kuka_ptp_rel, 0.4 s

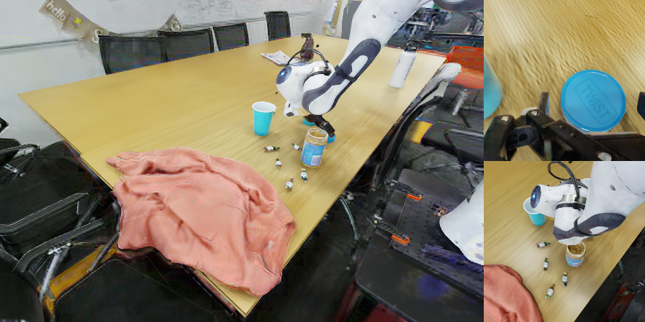R joints -3 37 -8 -110 -43 120 -39, 497 -236 38, -38 -60 -70, -85 52 1, 88. Camera 252 697 533, 46 -65 -60, -79 -61 5

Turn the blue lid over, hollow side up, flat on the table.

PTP_REL {A1 -0.52, A2 0.16, A3 0.47, A4 0.41, A5 0.19, A6 -0.52, A7 -0.11}
